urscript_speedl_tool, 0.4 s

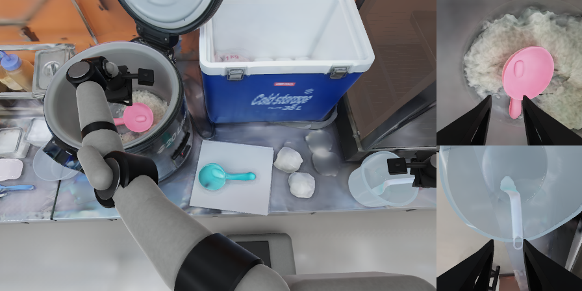R 594 727 208, 17 99 -4, 14 2 99, 36. L -274 669 451, 9 99 9, 12 8 -99, 39. Camera 900, 1 92 40, 100 -1 0

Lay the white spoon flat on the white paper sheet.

speedl(in_tool([-0.019, 0.036, 0.114, -0.03, -0.02, -0.19]), a=5) # right
rq_move(155) # right
speedl(in_tool([0.009, -0.022, 0.105, 0.29, 0.10, -0.25]), a=5) # left
rq_move(142) # left
